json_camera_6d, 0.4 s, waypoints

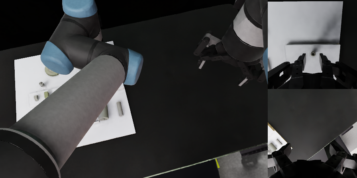R 196 -37 515, -2 40 92, 89 42 -17, 85. L -128 -82 795, 0 41 91, 97 -22 10, 31. Camera 760, 0 -41 -91
{"right": {"position": [0.196, -0.037, 0.515], "rotation": [0.453, -0.814, 0.364, 0.891, 0.420, -0.169], "gripper": 0.085}, "left": {"position": [-0.128, -0.082, 0.795], "rotation": [-0.237, -0.887, 0.396, 0.971, -0.215, 0.100], "gripper": 0.031}}

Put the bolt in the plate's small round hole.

{"right": {"position": [0.196, -0.037, 0.515], "rotation": [0.453, -0.814, 0.365, 0.891, 0.420, -0.169], "gripper": 0.085}, "left": {"position": [-0.127, -0.073, 0.818], "rotation": [-0.237, -0.888, 0.395, 0.972, -0.215, 0.100], "gripper": 0.031}}
